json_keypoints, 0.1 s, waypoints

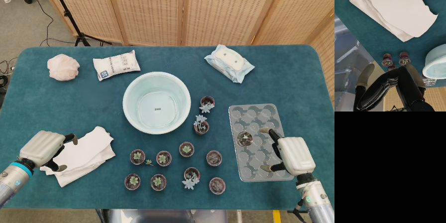R 341 -325 156, 27 63 -72, 94 -1 34, 102, tips -24 72 137, -34 160 141, -29 81 87, -42 78 75, -55 82 61. L 358 287 178, -18 -50 -84, 94 -35 0, 66, tips 33 81 126, 49 137 137, 46 76 89, 53 76 66, 69 76 56. Camera 209 -26 859, 37 0 -93, -6 -100 -2
{"right": {"points": [308.2, -401.4, 243.0, 283.4, -324.4, 135.4, 398.1, -326.2, 176.9], "thumb": [-23.9, 71.8, 136.6], "index": [-34.0, 159.7, 141.4], "middle": [-29.2, 80.5, 87.2], "ring": [-41.8, 77.7, 74.6], "little": [-55.1, 81.8, 60.8]}, "left": {"points": [380.0, 347.8, 279.0, 398.3, 272.4, 177.8, 317.7, 302.1, 177.7], "thumb": [32.6, 81.2, 126.4], "index": [48.8, 137.0, 137.0], "middle": [46.5, 76.0, 88.8], "ring": [53.4, 76.3, 66.1], "little": [68.5, 75.6, 55.9]}}

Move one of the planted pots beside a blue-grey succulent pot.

{"left": {"points": [381.3, 369.6, 280.0, 402.9, 294.8, 177.6, 315.8, 328.2, 177.2], "thumb": [32.5, 81.7, 126.0], "index": [48.8, 136.2, 136.9]}}
